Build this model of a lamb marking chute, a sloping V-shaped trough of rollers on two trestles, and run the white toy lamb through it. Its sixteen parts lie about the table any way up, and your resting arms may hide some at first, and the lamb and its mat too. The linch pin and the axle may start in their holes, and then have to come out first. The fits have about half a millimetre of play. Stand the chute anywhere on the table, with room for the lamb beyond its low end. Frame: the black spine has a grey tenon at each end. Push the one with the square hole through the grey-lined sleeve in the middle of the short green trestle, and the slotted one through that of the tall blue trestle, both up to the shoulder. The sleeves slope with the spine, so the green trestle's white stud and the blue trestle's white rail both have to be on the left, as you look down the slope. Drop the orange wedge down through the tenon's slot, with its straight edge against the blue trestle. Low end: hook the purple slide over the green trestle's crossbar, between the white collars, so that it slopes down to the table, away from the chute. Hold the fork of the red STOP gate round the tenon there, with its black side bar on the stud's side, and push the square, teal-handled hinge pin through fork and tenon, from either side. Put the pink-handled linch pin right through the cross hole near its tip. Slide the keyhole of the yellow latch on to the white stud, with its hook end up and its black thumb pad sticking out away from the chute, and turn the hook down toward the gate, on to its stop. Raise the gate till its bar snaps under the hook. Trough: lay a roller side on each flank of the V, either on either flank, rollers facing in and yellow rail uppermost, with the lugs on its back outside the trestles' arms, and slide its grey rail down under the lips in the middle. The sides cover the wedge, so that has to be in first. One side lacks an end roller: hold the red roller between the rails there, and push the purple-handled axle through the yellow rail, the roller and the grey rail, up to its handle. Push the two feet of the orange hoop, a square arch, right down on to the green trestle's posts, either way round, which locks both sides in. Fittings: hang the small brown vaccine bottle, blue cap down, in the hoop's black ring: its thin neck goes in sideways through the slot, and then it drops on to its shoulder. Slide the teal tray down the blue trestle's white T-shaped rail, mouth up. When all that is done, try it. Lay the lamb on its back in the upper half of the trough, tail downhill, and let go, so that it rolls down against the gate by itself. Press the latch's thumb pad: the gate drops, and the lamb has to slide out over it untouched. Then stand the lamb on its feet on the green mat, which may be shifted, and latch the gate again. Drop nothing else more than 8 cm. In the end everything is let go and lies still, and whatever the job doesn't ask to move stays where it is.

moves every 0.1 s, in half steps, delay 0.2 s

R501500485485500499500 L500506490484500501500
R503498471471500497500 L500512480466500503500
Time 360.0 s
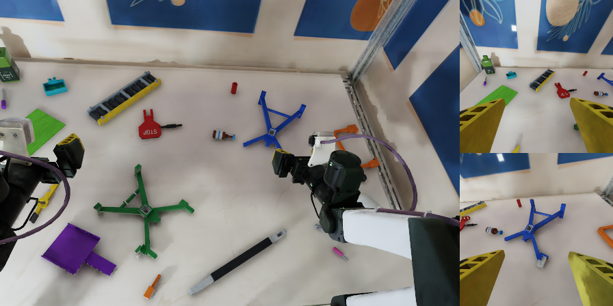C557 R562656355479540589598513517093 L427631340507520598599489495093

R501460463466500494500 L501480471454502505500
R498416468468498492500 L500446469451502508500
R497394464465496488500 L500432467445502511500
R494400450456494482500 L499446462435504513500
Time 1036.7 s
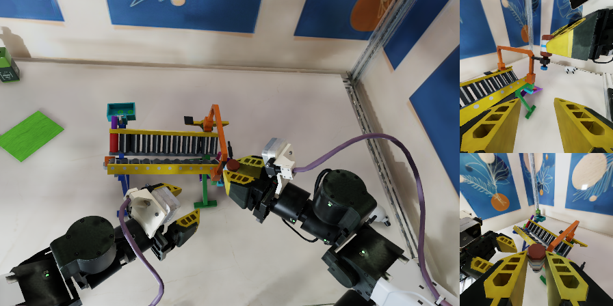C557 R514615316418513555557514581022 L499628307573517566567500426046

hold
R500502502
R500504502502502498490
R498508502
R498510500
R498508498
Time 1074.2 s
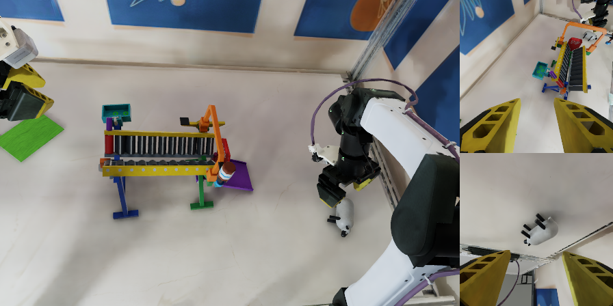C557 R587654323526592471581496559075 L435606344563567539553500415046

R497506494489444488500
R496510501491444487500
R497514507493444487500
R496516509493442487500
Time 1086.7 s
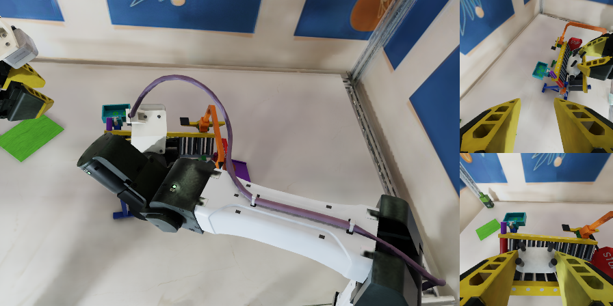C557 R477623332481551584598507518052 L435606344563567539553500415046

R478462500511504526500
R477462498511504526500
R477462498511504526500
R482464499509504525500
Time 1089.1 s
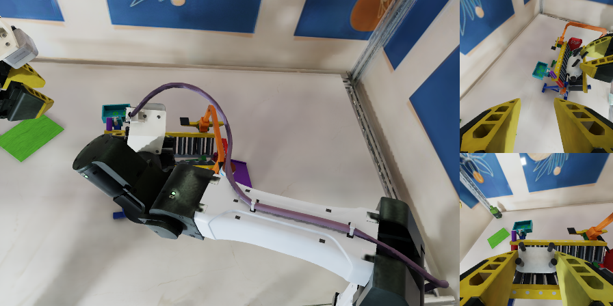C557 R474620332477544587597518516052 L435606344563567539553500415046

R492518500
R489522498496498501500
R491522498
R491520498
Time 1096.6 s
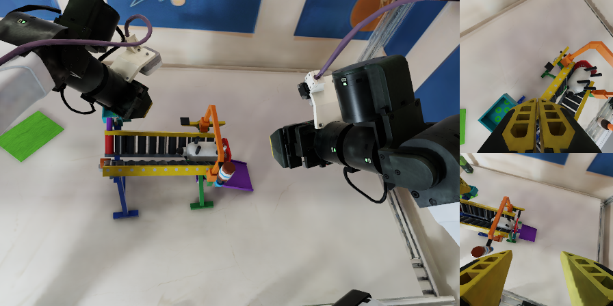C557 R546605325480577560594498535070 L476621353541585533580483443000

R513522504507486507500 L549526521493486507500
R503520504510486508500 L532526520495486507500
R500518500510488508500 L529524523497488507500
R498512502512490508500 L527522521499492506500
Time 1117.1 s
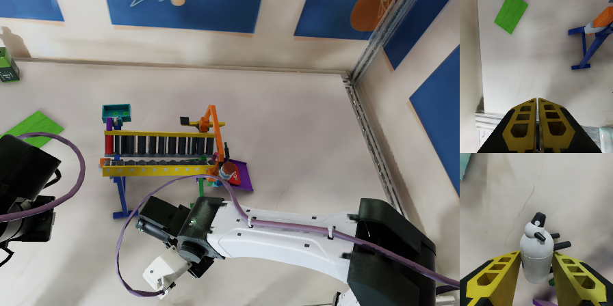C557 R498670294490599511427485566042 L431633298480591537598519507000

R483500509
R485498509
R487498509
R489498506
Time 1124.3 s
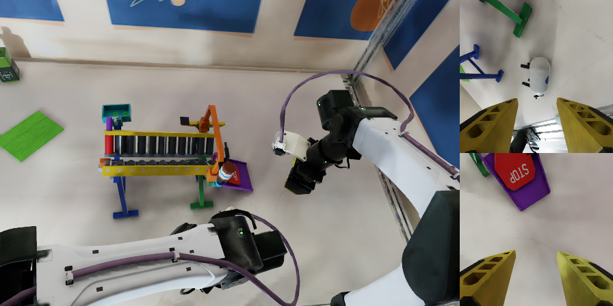C557 R557656337473596510538502592060 L498657290471591531568542440054

R488504511494508511500 L500516512499502506500
R488504511496508511500 L501514514499500506500
R488504511496508509500 L503516516
R488506511496506509500 L505516513
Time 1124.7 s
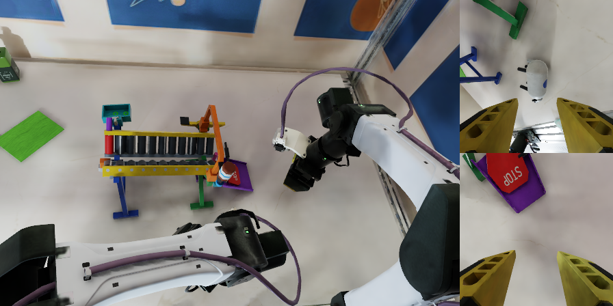C557 R558656339472595510542503591060 L498659291470590530567543440054

R487506509496504509500 L500512510
R489506506496502509500 L499508506
R489504504498502509500 L497504505
R489504504498502509500 L497506505
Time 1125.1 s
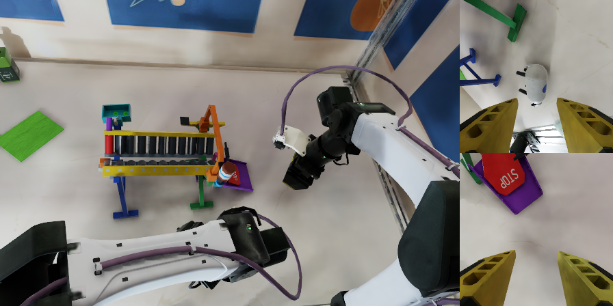C557 R558656339472595510544504590060 L499660292469590530567543440054

R488504502498500509500 L497506505
R488504502497500507500 L497506505
R492502502 L497504505
R496500503 L496502503
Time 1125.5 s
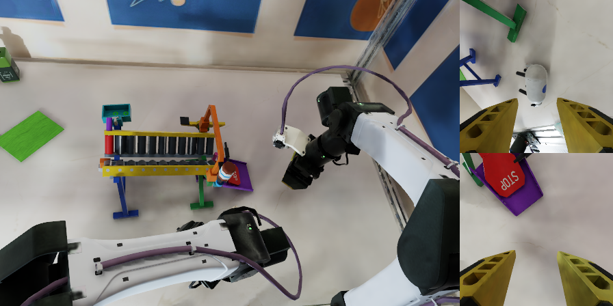C557 R557657340469595509544506590060 L499661292469590529567543440054

L496500503
L496498503
L496498503
L496498501
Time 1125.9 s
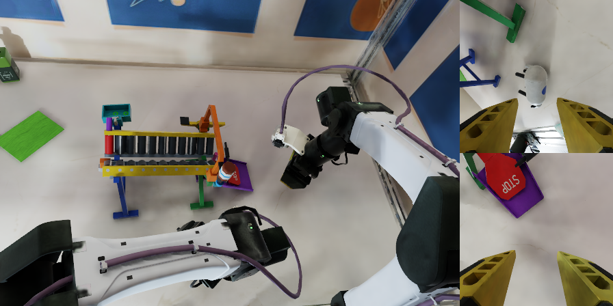C557 R556657340468594509544507590060 L499661292468590529567543439054

L496498501
L496498501
L496500499
hold
hold
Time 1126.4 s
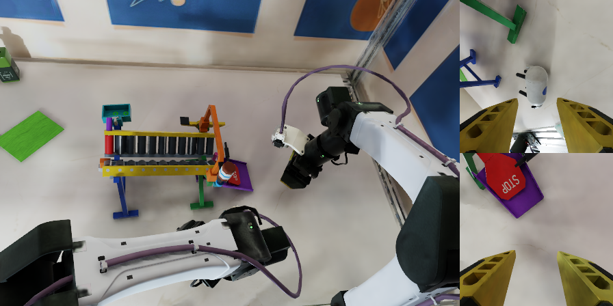C557 R556657340468594509544507590060 L500661293468590530567544440054

L498510502500500500500
L500520508502502498500
L494530509
L488538511500500498500
L491530508
L498526509
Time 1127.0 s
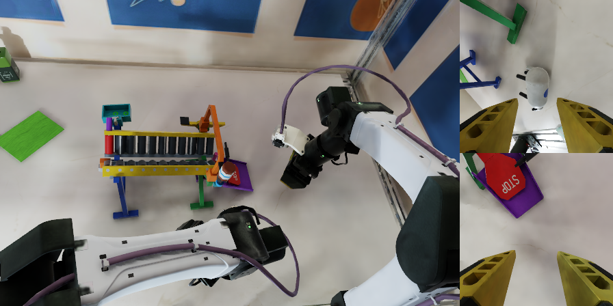C557 R556657340468594509544507589060 L498664293467590530566545439054

L501526506
L501524504
L499522504
L497522505500500498500
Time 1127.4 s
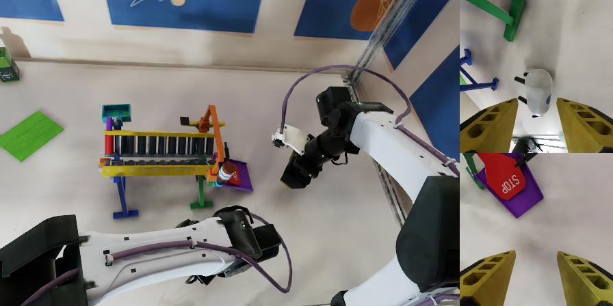C557 R556657340468594509544507589060 L497666294467590530566544439054

L495524505
L493522503
L492524502
L494520501
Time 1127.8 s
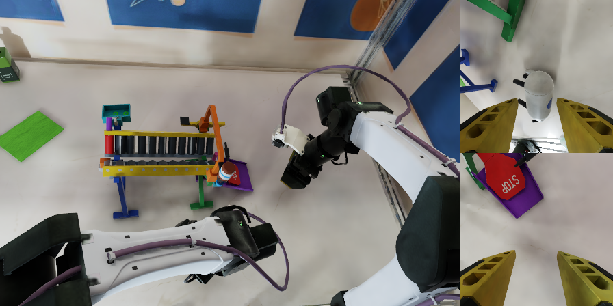C557 R556657340468594509544507589060 L496668295467590529566544440054

L498516502
L502512502
L500512500
L500510500
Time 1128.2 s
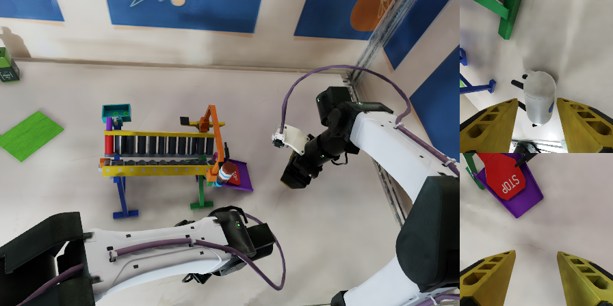C557 R556657340468594509544507589060 L495669295467590529566544439054

L500510500
L500506500
L502504502
hold
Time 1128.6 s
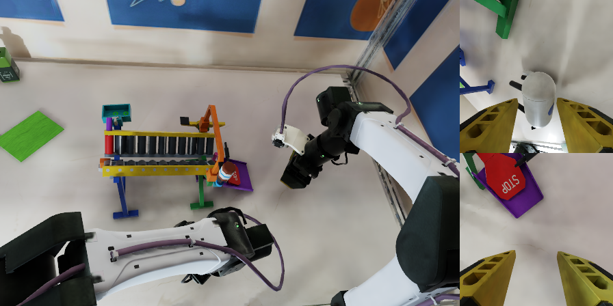C557 R556657340468594509544507589060 L495670295467590529566544439054

hold
hold
hold
hold
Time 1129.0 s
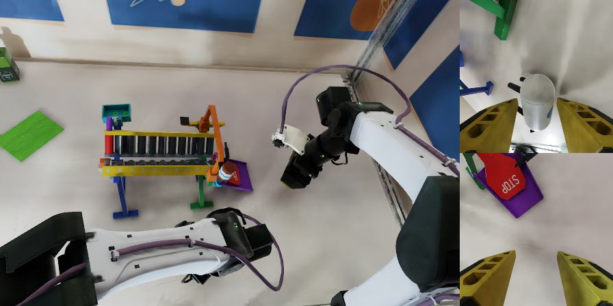C557 R556657340468594509544507589060 L495671296468590530566544439054

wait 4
L500498498500500502483
L500498498500500502482
L500498498500500502491
hold
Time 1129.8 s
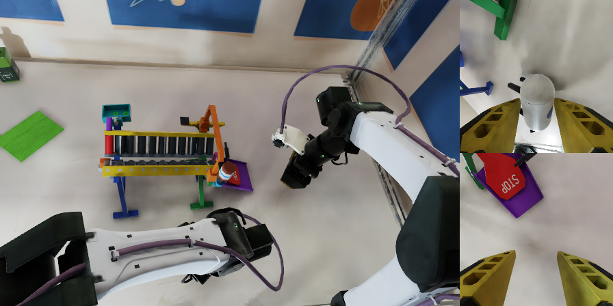C557 R556657340468594509544507589060 L495671296468590530566544439042

hold
hold
L500498498500500502506
hold
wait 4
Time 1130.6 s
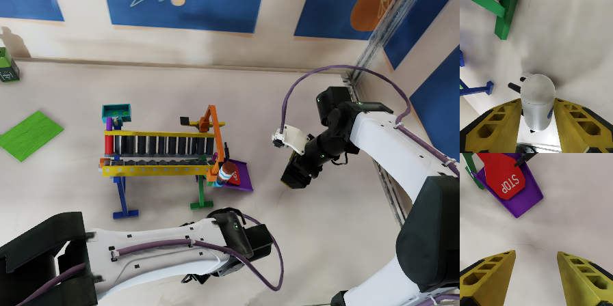C557 R556657340468594509544507589060 L495671295467590529566544439042

hold
hold
hold
hold
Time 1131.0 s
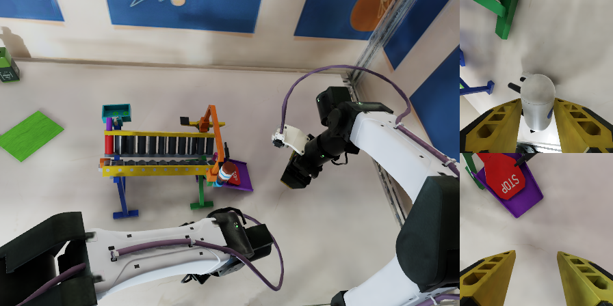C557 R556657340468594509544507589060 L495670295467590529566544439042

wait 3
R487498496488508511469 L494482491500498498500
R474496493475516519469 L488466482500496498500
R463496497466522527484 L463456475502488491500
R455494490457526533500 L443446470505484485500
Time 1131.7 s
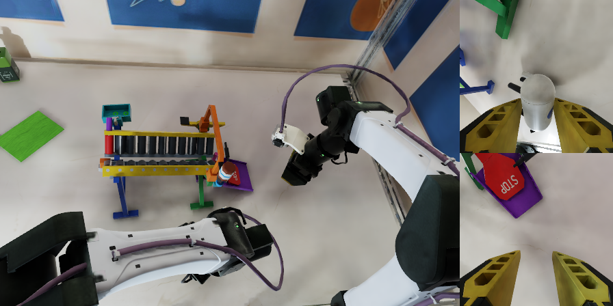C557 R556657342467594508546508589030 L494670295465589529566545440042

R464494482463522528500 L446450474505484483500
R460492483459524530500 L446458476505484483500
R457490486455526533500 L444474476503482483500
R452490495452528536500 L424482474505476483500
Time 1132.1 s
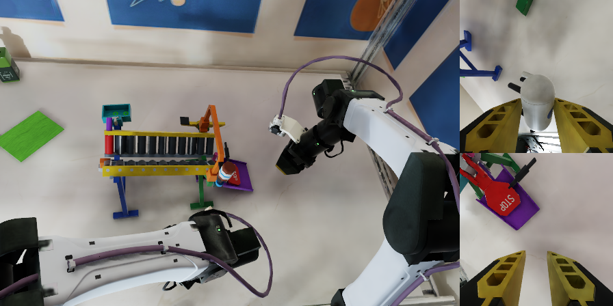C557 R551657345457590500552524582030 L487663292468590530572544446042

R452490495450528538500 L422478476508472476500
R459488488457524533500 L442480485507474474500
R459484488455524533500 L444484493510468469500
R456482492453526533500 L440488493512464469500
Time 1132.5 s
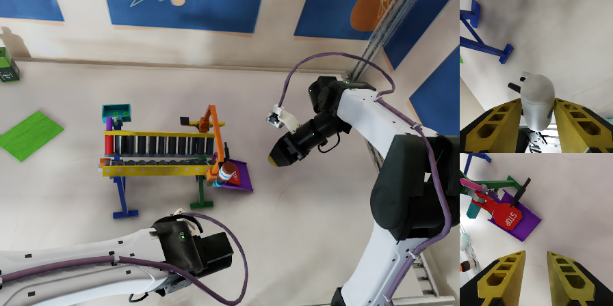C557 R546658349445583492556544570030 L473660288468590530578543455042

R462484491461522530500 L450494495509470474500
R462486491457524531500 L453492499511470471500
R458484494453526533500 L451494501512468469500
R452484505450528538500 L437496502514462467500
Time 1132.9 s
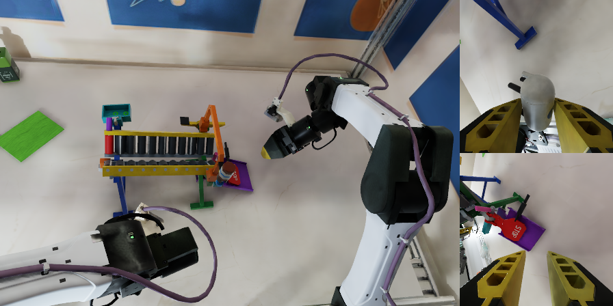C557 R542658351435575488556559558030 L463657287472591530588537470042

R450484506448530538500 L438494506516460464500
R446482506447530541500 L447496510518460464500
R445480509449530540500 L451498511516460464500
R443484513451528540500 L456500513516462464500
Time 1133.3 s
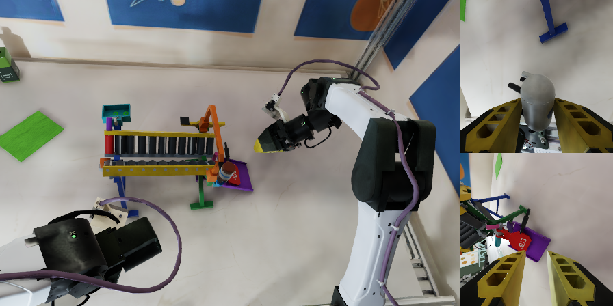C557 R537659355423563485553575540030 L450655287476592532596528492042

R442490517454526537500 L458500514518462464500
R434502509461520532500 L462500513517466462500
R422508497469514528500 L465500517519468462500
R435504488478508523500 L468498523521470461500
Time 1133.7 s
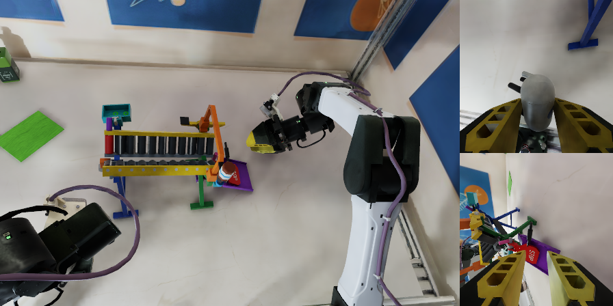C557 R531660358414549486546587518030 L439654288479592534597517516042

R457502486481506516500 L471498530523472461500
R478494492486504513500 L473494542527474460500
R486492490490504510500 L477492551529474462500
R489494488490502510500 L480488565534476463500
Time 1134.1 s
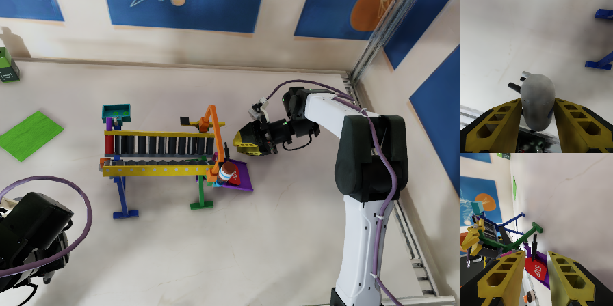C557 R524661358411543485542590512030 L428653289482592536591502540042

R489494488490502510500 L482486575538478464500
R492494489491500508500 L479484583542476465500
R494496491495500505500 L479478592547476467500
R497498493 L479474602549474468500
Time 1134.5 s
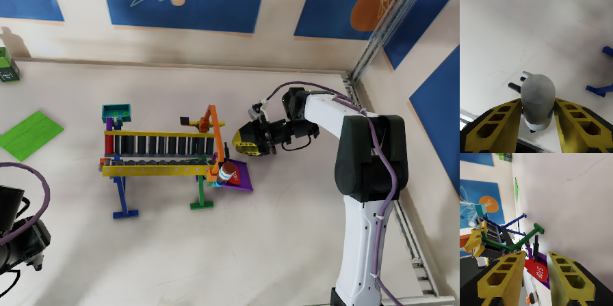C557 R523661358410540485539592509030 L420654294485590540579487560042

R499502494 L476472608552474472500
L474474617552470472500
L471470622556468471500
L470466628558466473500
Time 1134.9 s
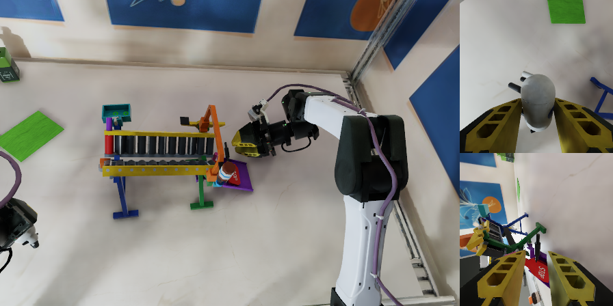C557 R523661357409539485538592507030 L413654303485587547563472572042

L469462632560466474500
L481458612553476482500
L479456612555476481500
L476450619557472481500
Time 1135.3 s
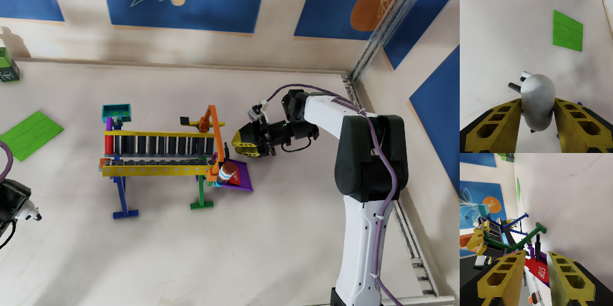C557 R523661357409539485538592507030 L407657314483583553544458580042

L476450608552478484500
L473446615554474483500
L466434629558470485500
L468432620557474487500
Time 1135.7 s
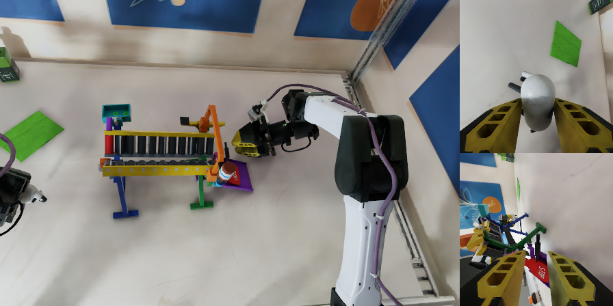C557 R523661357409539485538592507030 L405660323482581556528449582042

L467434623557472487500
L465434625559468487500
L469434614553474490500
L467436616553472490500
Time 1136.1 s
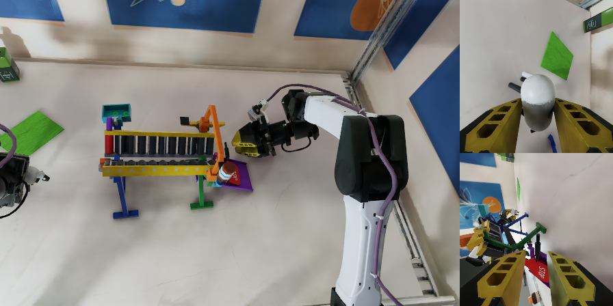C557 R523661357409539485538592507030 L401661334478576561511440579042

L464436619555470489500
L471438603549478492500
L471444605549478492500
L471444605548478493500
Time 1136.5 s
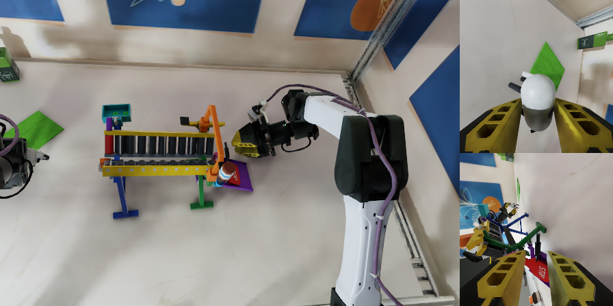C557 R523660357409539484538592507030 L397663346473572563494433574042

L475444601546480495500
L479442594544482496500
L484442587544486498500
L484444587542488498500
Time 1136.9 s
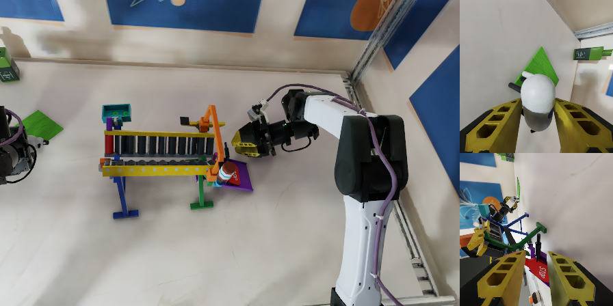C557 R523660357409539484538592507030 L393665354468570564483429568042

L487446580540490498500
L490452565536494499500
L495458556533498500500
L497462549529500503500
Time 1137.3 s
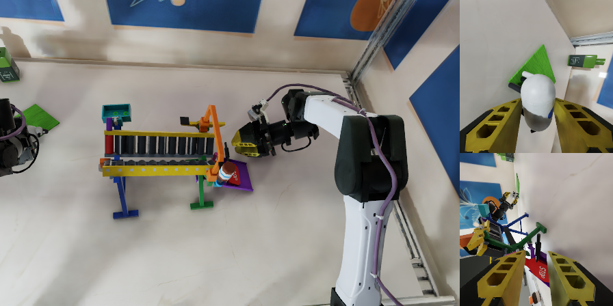C557 R523660357409539484538592507030 L391665361465566566476425562042

L499468545527500503500
L500474543525502501500
L502480540525502501500
L503480536522504500500
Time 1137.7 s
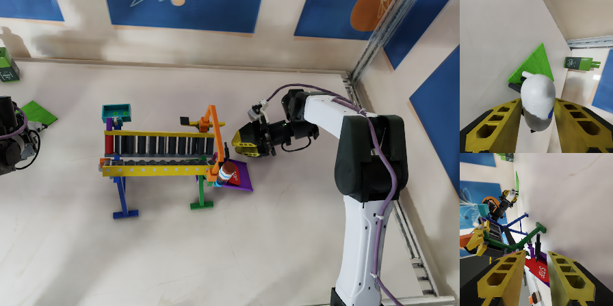C557 R523660357409539484538592507030 L390665363463563568475423558042

L506478529518504501500
L507480525516506499500
L507480525516506499500
L507480525516506501500
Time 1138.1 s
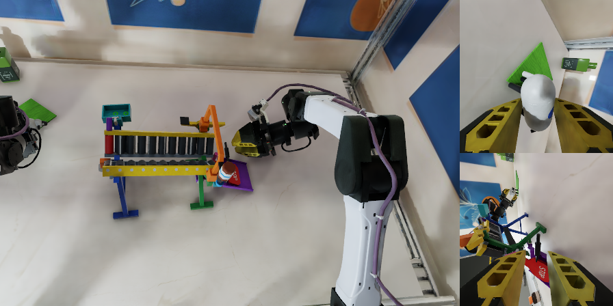C557 R523660357409539484538592507029 L390665365462562569474421556042

L507480525516506501500
L508480523514506499500
L508480519512506500500
L507480517512504500500
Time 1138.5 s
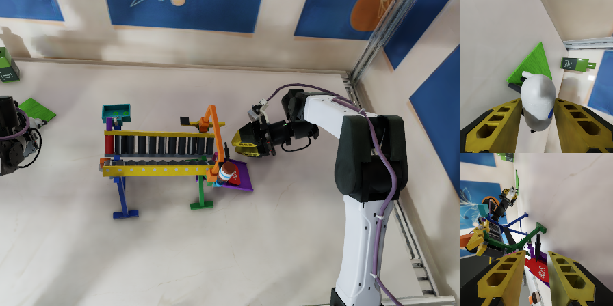C557 R523660357409539484538592507029 L390665366462560570475420555042

L507480515510504500500
L504482511508502500500
L502484508506500501500
L497486505
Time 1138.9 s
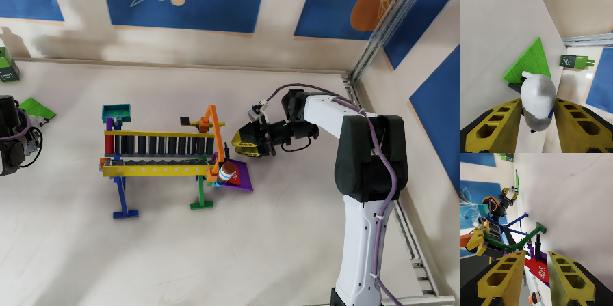C557 R523660357409539484538592507029 L391664367464559573475419553042

L496488503
L496490501
L498492500
L498492500
